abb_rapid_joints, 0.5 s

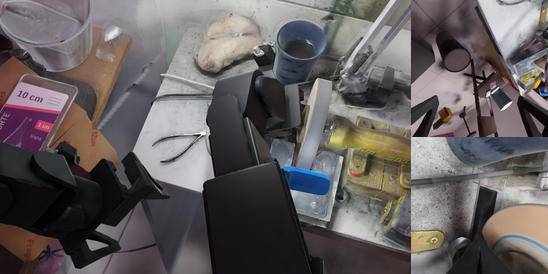R joints -74 -9 112 -15 -77 -20 65, 678 -116 24, 33 -45 -83, 18 -83 53, 0. L joints -64 -166 25 107 -130 -3 -2, 427 48 108, 23 -52 -82, 73 -47 50, 99. Camera 275 -99 723, 43 14 -89, 31 -95 0
T_ROB_R: MoveAbsJ [-73.9,-9.3,112.4,-14.9,-77.4,-20.3,64.9], vmax, fine, tool0;
T_ROB_R: g_MoveTo 0.0;
T_ROB_L: MoveAbsJ [-63.5,-166.4,24.7,106.9,-130.2,-3.3,-2.4], vmax, fine, tool0;
T_ROB_L: g_MoveTo 99.2;

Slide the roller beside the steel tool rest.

T_ROB_R: MoveAbsJ [-73.8,-10.3,111.9,-13.1,-78.0,-18.5,65.1], vmax, fine, tool0;
